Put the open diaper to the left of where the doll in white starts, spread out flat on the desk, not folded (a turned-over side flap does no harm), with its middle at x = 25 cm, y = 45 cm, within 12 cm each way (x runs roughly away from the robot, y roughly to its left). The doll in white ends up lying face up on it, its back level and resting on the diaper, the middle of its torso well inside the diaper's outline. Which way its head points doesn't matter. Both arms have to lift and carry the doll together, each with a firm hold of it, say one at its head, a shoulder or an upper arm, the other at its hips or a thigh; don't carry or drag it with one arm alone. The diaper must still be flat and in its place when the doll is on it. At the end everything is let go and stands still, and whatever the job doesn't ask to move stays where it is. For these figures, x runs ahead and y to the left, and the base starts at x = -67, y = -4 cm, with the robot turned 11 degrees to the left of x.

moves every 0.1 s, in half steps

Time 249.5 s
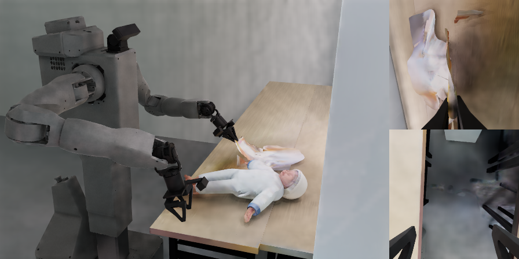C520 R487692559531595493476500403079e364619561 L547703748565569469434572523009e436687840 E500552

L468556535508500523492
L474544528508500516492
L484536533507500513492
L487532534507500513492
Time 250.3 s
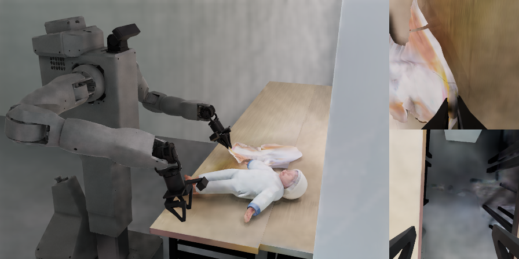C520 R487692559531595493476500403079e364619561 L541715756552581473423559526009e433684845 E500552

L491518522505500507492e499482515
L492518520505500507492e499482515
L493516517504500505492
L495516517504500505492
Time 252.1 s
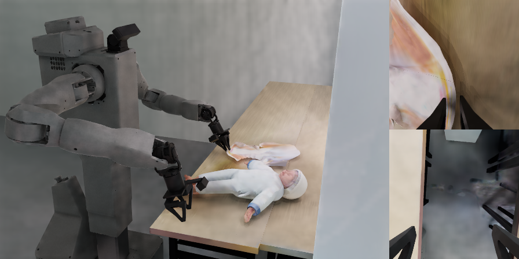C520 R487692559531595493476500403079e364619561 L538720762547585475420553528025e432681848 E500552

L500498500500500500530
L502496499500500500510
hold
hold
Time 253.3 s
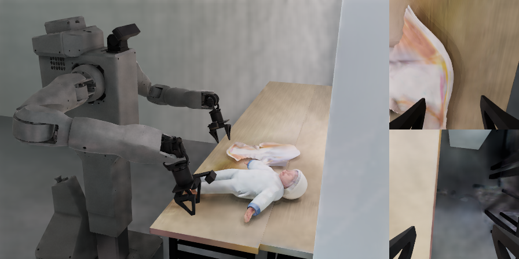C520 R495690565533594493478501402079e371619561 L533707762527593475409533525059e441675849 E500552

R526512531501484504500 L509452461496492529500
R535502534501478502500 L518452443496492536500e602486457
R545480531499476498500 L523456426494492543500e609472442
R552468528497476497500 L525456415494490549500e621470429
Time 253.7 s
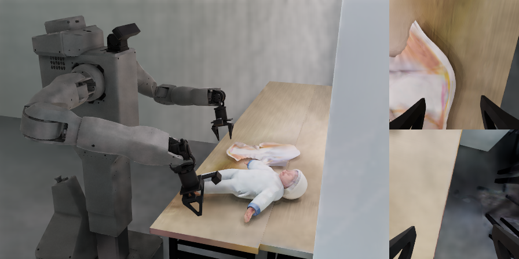C520 R500692571533594498492501400079e377617561 L533703756513596475404519521059e451674845 E500552

R542478530498476501500 L529452403494488555500e627456416
R537488532501478502500 L533452389492488560500e638462404
R533492528499478504500 L530454375492488567500e646466391
R537490532499478503500 L533454365491486571500e655462386
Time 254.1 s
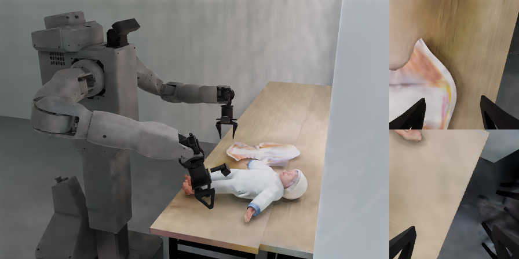C520 R508690577533594504508501400079e385612562 L535699749497596473402501517059e462669838 E500552

R537490533499478503500e538494506 L536452356491486575500e663450385
R537490533500478500500e536502506 L538450351492486579500e672436386
R523494517500486500500e518508502 L533456372494488568500e652436408
R523498517500486500500e520510503 L535452365494486572500e654422403
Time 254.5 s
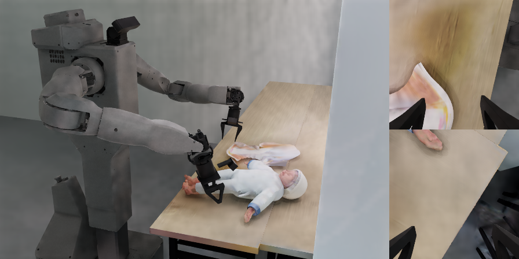C520 R513688583532595509522502402079e392610563 L536697738479593470403482515059e472665830 E500552

R530500519497482499500e532510506 L537444359493486577500e659406397
R539502526499480498500 L535440354493484581500e660394394
R524510525501486502500 L532444374495486570500e640396410
R523508524501486502500e528518507 L530442368496484573500e637398402
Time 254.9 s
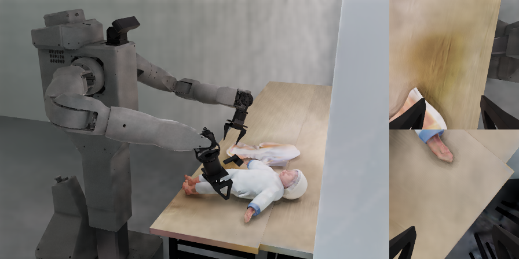C520 R518687587531594512532501405079e397610564 L537696729464587467407466514059e481661824 E500552

R527506522500484500500e528526507 L526444370498474565500e618410413
R530514523500486500500 L522446371499464556500e622348444
R525524529499486503500 L518452377501452540500e618282473
R530516532501486502500 L513458387506440530500e609250489
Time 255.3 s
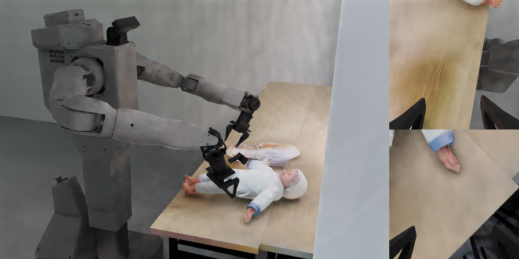C520 R524688591529594515542502409079e403613566 L536694716451578462414451511059e491652818 E500552

R535506528500488500500e534536511 L507464394512426521506e596236500
R536504523499488498500e530542513 L503472401516414515506e582236509
R531518527500488500500e530542513 L499480409521400512506e567252516
R521538529499488504500 L493490420526390508500e552284526
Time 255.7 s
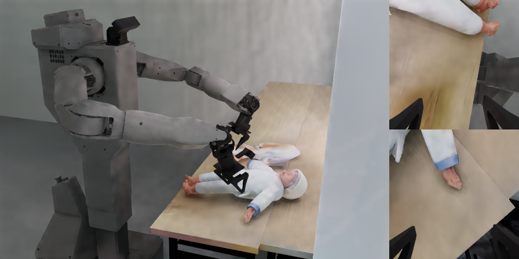C520 R531687595530594517549500413079e409617568 L534690703453575454414450507065e497641816 E500552

R520534533501486504500 L485500429531380508500e535324532
R530516530500486500500 L479508440536374506500e523360534
R537506525499488498500e536524517 L468520452541372509505e514394533
R539504526499488498500e536528517 L454532461546370509505e509424526
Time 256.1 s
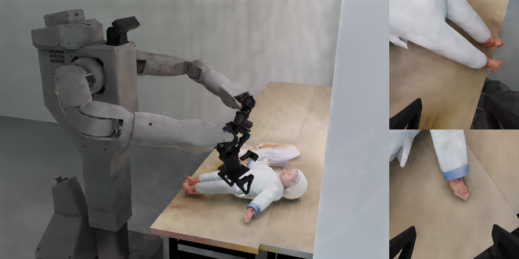C520 R535690600527594519556500417079e415619571 L535687693465574442413452491067e499633817 E500552

R532518529500488500500 L441542466549370512505e507450519
R521532529499488504500 L429550468551370512500e506476506
R525524529501488502500 L420554471554370515500e509498495
R533512528499488498500e535524520 L408560475555370517500e504540482
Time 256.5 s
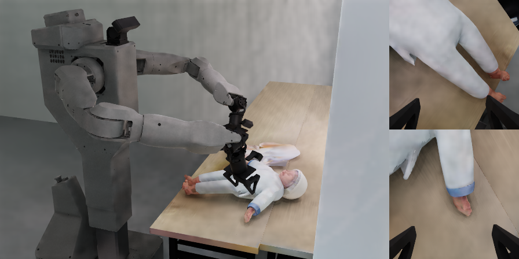C520 R541693605525594522563501423079e422622575 L536685683489573433418454464071e500630818 E500552

R531510527499488498500e533528520 L400564482555374518505
R524518525503490501500 L394566489554382521505e492610458
R515524518501492502500 L388568495553394524500e491616450
R510516509 L389564504547412526500e492606454
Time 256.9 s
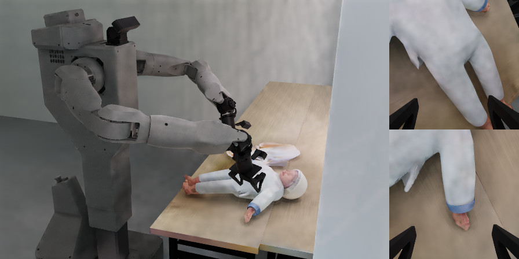C520 R546694609525594524568501427079e427624578 L534687678512577438435458436075e499635816 E500552

R509508507500496500500 L391562509543426525500e494594453
R508508506e511520507 L403552509535440521500e497578456
R512508509498496501500e512522509 L418538502525456517500e506550462
R509514514501496502500 L437524489514472510500e513508464
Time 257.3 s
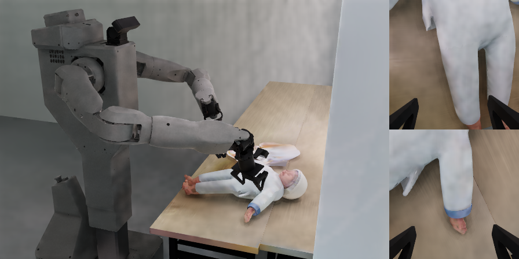C520 R548693610525594524570500428079e429626580 L522695679521588457464466413075e499643810 E500552

R507516513501494502500 L465508479505488502500
R508512510 L495492480501490496500
R506508504 L505484485501492496500
R501504504 L501486491
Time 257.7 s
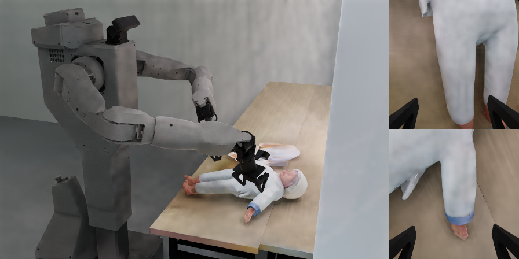C520 R549695612524594525571501430079e431626581 L520696677525588460470467410075e502640807 E500552

L497490492
L497494497
L497496497
L499498498
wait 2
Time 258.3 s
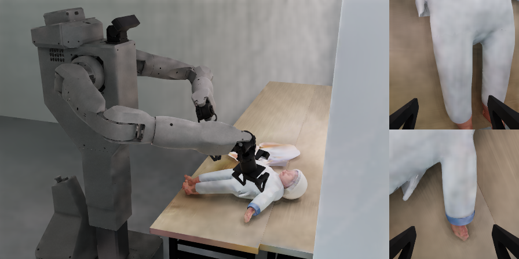C520 R549695612523594525571501430079e431626582 L519695676525588460469467411075e502639805 E500552

hold
hold
L500496500
L500496500
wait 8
R511518507500494500500 L512516487
R524538513500488500500 L523532475501502502500
R529554522500488500500 L527548467
R526558531501490502500 L520550467
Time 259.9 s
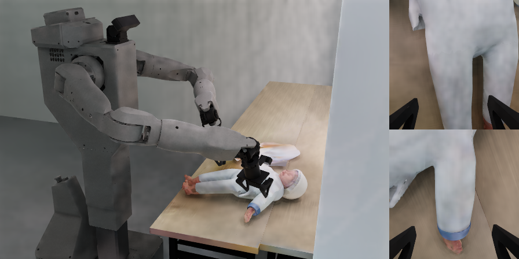C520 R554703613523594526576500435079e436629586 L525700671525588459469467411075e503641801 E500552

R518554527e525542536 L511554473
R513544519e515542529 L505548477
R505540515 L502538482e491532480
R500526506 L501520491e490526491
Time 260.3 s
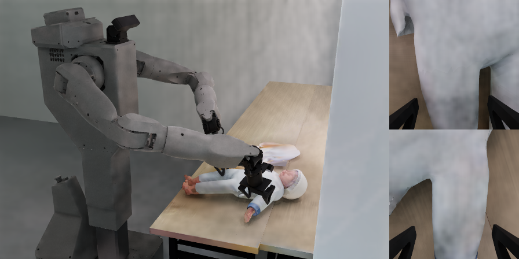C520 R556712617521594526577501436079e439636591 L527709668525588460469468411075e503645796 E500552

R504514505 L497520492
R508510506 L500520494
R508512506 L504518492
R505512509 L501514491
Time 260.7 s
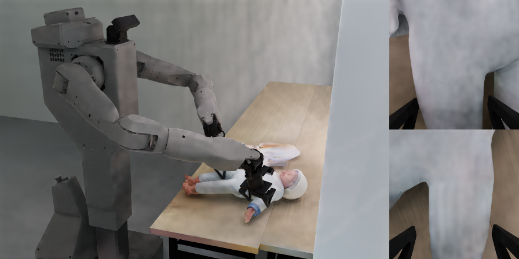C520 R557715618521594527577501436079e440637593 L528712666525588460469468411075e502648795 E500552

R505512507 L502512493
R506510504 L500516494
R506510504 L497518492
R505506502 L498514494
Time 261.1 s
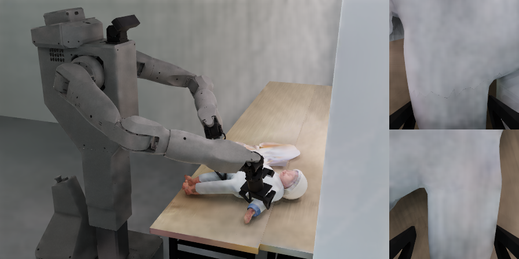C520 R557717618521594527577501436079e441639594 L529714665525588460469468411075e502649793 E500552

R504500501 L495508498e493514498
R504498501 L496502501e494510500
R504494499e499506503 L494504502
R502494499
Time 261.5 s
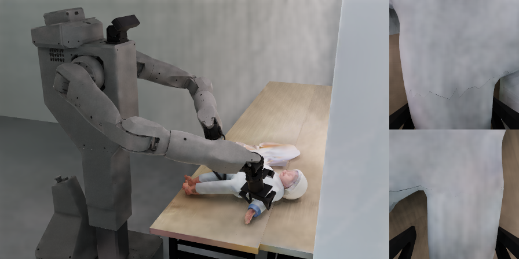C520 R557718619521594526577501436079e441640595 L528716665524588460469468411075e501651793 E500552

hold
R502496499
R501494497
R500496500
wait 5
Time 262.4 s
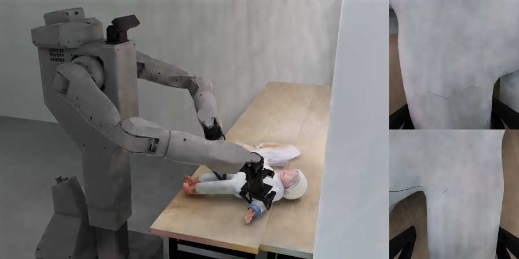C520 R557718619521594526577501436079e441640595 L528716665524588460469468411075e501651793 E500552

R500498500500500500460 L500498500500500500460
R500498500500500500460 L500498500500500500460
R503496497499500498460 L501498502502500499460
R501496497499500498460 L501498502502500499460
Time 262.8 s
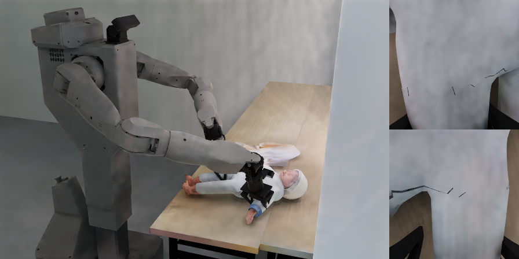C520 R557718619520594527577502436063e441640595 L528715665524588459468467411053e501651793 E500552

R502496499499500498460 L501498502502500499460
R503496497499500498460 L501498502502500499460
R503466497 L501468502
R501436497 L500438500
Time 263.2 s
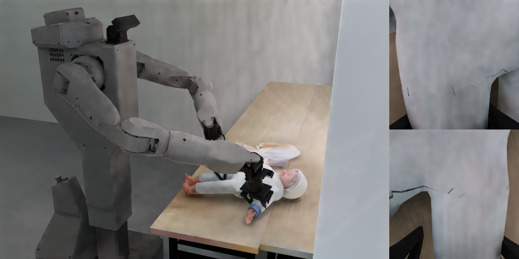C520 R556718620519594527577502436063e441640594 L526715665523589461469469410053e501650793 E500552

R503414497 L500416500
R514390493 L510398492494502496490
R520382491500500494490 L516392492494500494490
R517386494 L513396493494500496490
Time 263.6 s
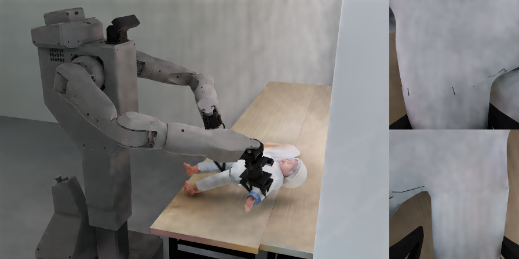C520 R556704620519595526577502436063e440634591 L526701665523589461469469410053e503645794 E500552

R511424494 L508430493
R510452492 L506458494
R507472495 L504478494
R505480496 L502486495
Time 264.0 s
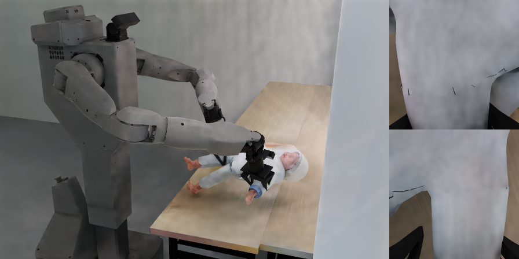C520 R556698619520594526577502436063e440629590 L527695665523589461468469410053e504640794 E500552

R505482496 L502486495
R505482496 L502486495
R505482496 L502488495
R508484497 L503488497
R506486498 L504490499
R503490501 L502494499
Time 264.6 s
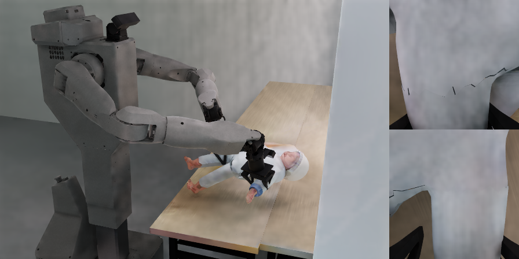C520 R557697619520594527577501436063e440629590 L527694665523589460468468411053e505640794 E500552

R503494501 L500496500
R501496502
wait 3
R508490527 L506492528
R514484557 L514484557
R520482569 L520482574
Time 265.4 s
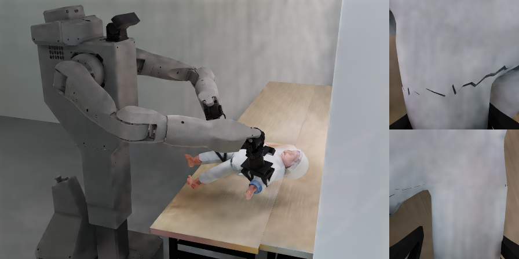C520 R557696622520594528576503436063e440629590 L527692668523588459467467411053e504639798 E500552

R526484578 L525488580
R521490577 L522494579
R518494574 L519494576
R516498575 L519498578
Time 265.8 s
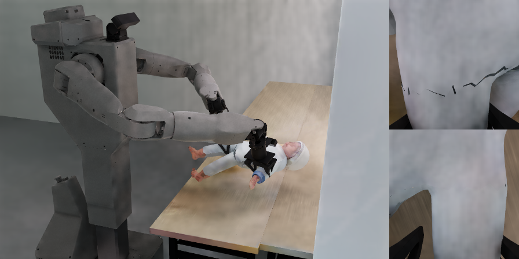C520 R562692638521594527577501436063e446629596 L532690684524588459468467411053e499636812 E500552

R517500577 L520500580
R516504575 L519504578
R517506577500502500490 L518506581
R517508577 L521506582
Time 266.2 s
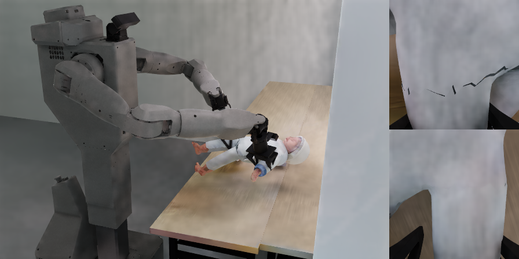C520 R566692652521594527576501435063e452631603 L536690697524588458468467411053e494633824 E500552

R516508575e532494542 L520504580
R516508575e534490543 L518504581503500501490
R517500572 L520502580
R521496571 L524500579
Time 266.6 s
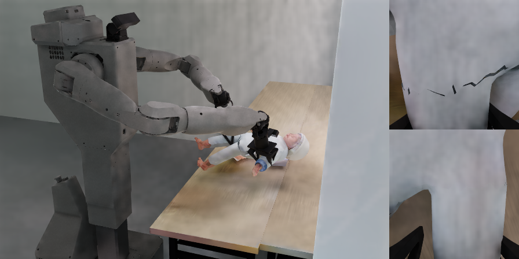C520 R569693666521594527576501435063e457631611 L539690711523588458467467412053e488630834 E500552

R521500575 L523502581
R519504576 L521504582
R516506575 L518506581
R515508577e530490555 L519506582
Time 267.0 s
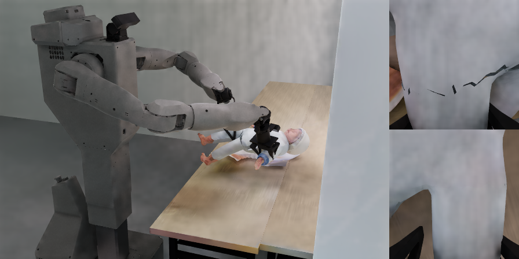C520 R572692678521594527576501435063e462632619 L542690723523588458467467412053e482626842 E500552

R517506577e532488559 L521506584
R519500570 L523504581
R520498574 L525500582502500499490
R519502576498502501490 L524502585
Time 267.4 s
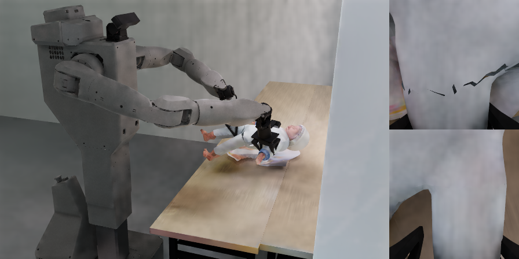C520 R576693693521594527576502435063e468630631 L546690738522588458465467412053e475622850 E500552

R516504575 L523504583
R516502575 L521504584
R518500574 L523502583
R518500574 L523502583
